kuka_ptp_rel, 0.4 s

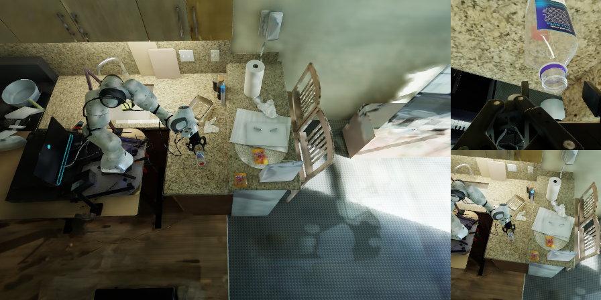R joints 48 24 -46 -133 -29 153 106, 548 -60 182, 13 -48 -87, 96 28 -1, 62. Camera 601 -813 1644, 8 45 -89, 99 -17 0

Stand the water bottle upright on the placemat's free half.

PTP_REL {A1 -0.17, A2 -0.10, A3 0.10, A4 -0.02, A5 -0.16, A6 -0.03, A7 0.03}
GRIP(62.1)
